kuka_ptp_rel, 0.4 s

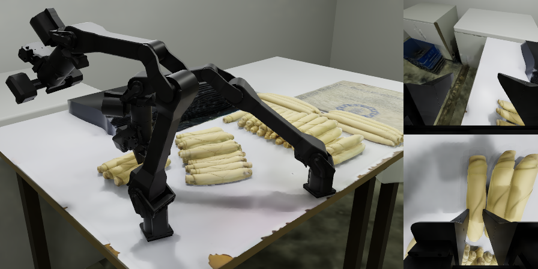R joints 57 143 131 -75 4 -52, 277 179 40, 8 1 -100, 94 33 8, 23. L joints 36 70 73 -44 0 0, 286 438 277, 61 45 -65, 59 -80 0, 86. Camera -811 461 604, 85 -36 -39, -39 -92 0

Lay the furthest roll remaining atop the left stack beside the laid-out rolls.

R: PTP_REL {A1 -0.03, A2 -0.13, A3 -0.03, A4 0.01, A5 -0.01, A6 0.02}
R: GRIP(22.6)
